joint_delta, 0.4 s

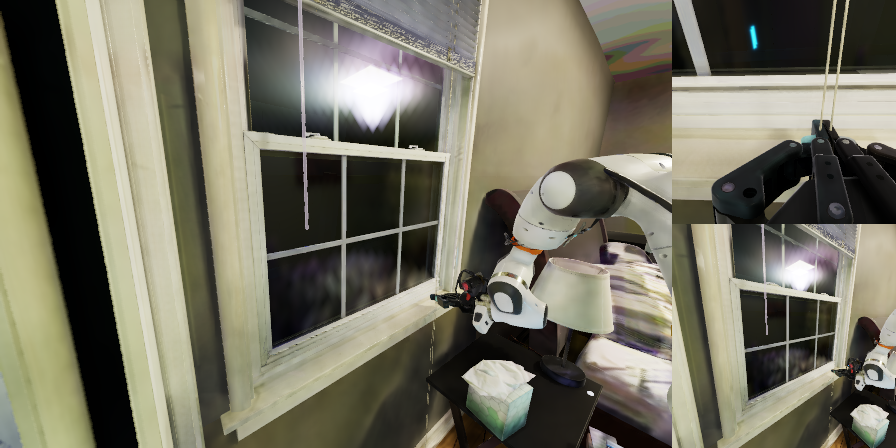R joints -38 28 -8 -128 134 119 24, 556 -377 231, 97 -10 -24, -11 -99 -6, 4. Camera 217 514 706, 70 -69 -20, -70 -71 0

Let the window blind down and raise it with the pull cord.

R534419535391562507483496
